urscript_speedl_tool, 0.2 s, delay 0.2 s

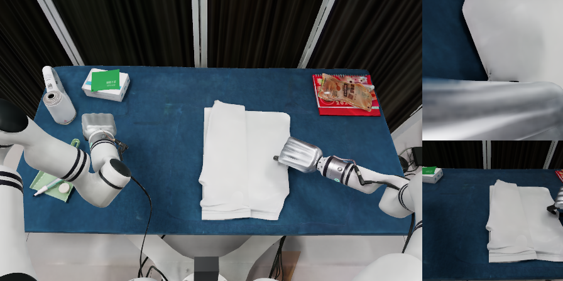R 249 831 378, -10 100 2, -92 -10 38, 9, tips -18 98 106, -37 112 135, -42 82 97, -58 80 90, -63 82 58. L -288 759 405, 0 100 0, -21 0 98, 15, tips 6 94 116, 23 109 141, 29 82 92, 42 78 76, 60 72 74. Camera 842, 1 88 48, 100 -1 0

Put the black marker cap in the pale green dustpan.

speedl(in_tool([0.000, 0.000, 0.000, 0.00, 0.00, 0.00]), a=5) # right
rq_move(255) # right
set_thumb([0.000, 0.000, 0.000]) # right
set_index([0.000, 0.000, 0.000]) # right
set_middle([0.000, 0.000, 0.000]) # right
set_ring([0.000, 0.000, 0.000]) # right
set_little([0.000, 0.000, 0.000]) # right
speedl(in_tool([0.108, -0.028, 0.005, -0.02, -0.01, 0.44]), a=5) # left
rq_move(255) # left
set_thumb([0.000, 0.000, 0.000]) # left
set_index([0.000, 0.000, 0.000]) # left
set_middle([0.000, 0.000, 0.000]) # left
set_ring([0.000, 0.000, 0.000]) # left
set_little([0.000, 0.000, 0.000]) # left
